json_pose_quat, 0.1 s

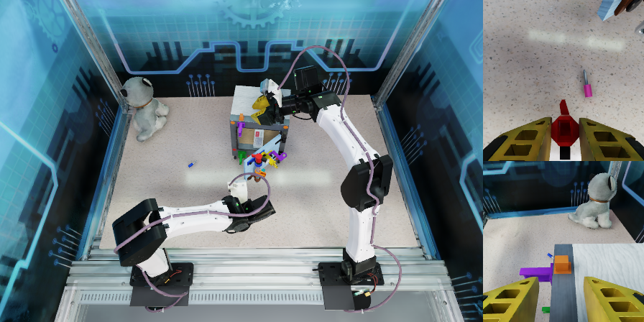R 440 -1 295, 10 93 -37, 99 -11 -1, 33. L 210 50 77, 57 2 -82, 11 -99 5, 20. Camera -151 34 984, 51 1 -86, 0 -100 -1
{"right": {"position": [0.440, -0.001, 0.295], "rotation": [0.378, -0.618, -0.548, -0.417], "gripper": 0.033}, "left": {"position": [0.210, 0.050, 0.077], "rotation": [0.008, 0.952, 0.060, 0.301], "gripper": 0.020}}

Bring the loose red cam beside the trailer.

{"right": {"rotation": [0.378, -0.618, -0.548, -0.418]}, "left": {"position": [0.193, 0.037, 0.087], "rotation": [-0.024, 0.945, 0.066, 0.318], "gripper": 0.000}}
